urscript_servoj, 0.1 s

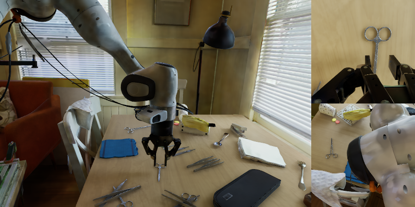R joints 42 37 -44 -123 43 143 85, 548 -43 43, -2 -1 -100, 89 -46 -1, 30. Camera 252 -579 432, 43 86 -27, 90 -44 3
servoj([0.7313, 0.6539, -0.7738, -2.1522, 0.7487, 2.4888, 1.4913])
rq_move(163)

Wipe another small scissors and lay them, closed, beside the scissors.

servoj([0.6871, 0.6846, -0.7197, -2.1403, 0.8015, 2.5270, 1.4960])
